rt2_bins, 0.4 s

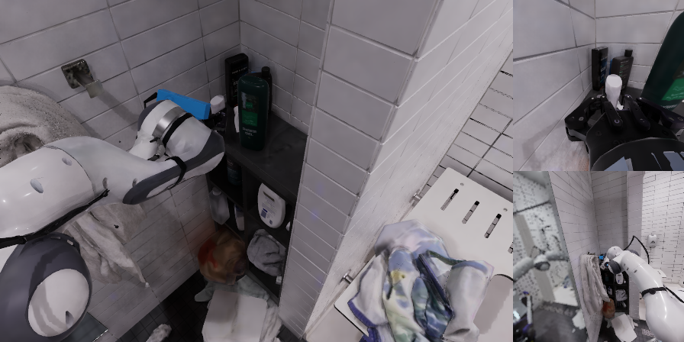R 938 -17 213, 95 -19 -24, -20 -98 -1, 31. Camera 241 -296 824, 63 15 -76, 23 -97 0

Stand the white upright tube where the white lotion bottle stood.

0 95 118 133 127 129 118 255
